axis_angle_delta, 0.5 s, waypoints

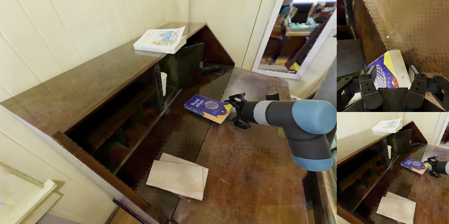R 448 -62 34, 65 -47 -59, -45 39 -80, 58. Camera 423 419 444, 42 -59 -69, -85 -52 -7

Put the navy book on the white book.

position: 6.1 -0.6 2.6; rotation: -0.30 -0.40 0.87 24.8; gripper: 5.8
